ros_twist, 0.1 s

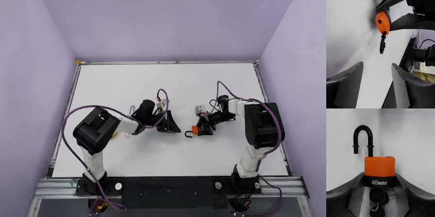R 269 -159 30, -11 82 -57, 99 5 -11, 46. L 255 -44 63, 11 -90 -42, -32 -43 84, 44. Camera -156 7 953, 51 1 -86, 0 -100 -2

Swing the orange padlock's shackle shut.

right_twist: {linear: {x: 0.007, y: -0.008, z: 0.000}, angular: {x: 0.02, y: -0.01, z: 0.03}}
right_gripper: {position: 0.001}
left_twist: {linear: {x: -0.001, y: -0.009, z: -0.005}, angular: {x: 0.00, y: 0.00, z: 0.00}}
left_gripper: {position: 0.044}
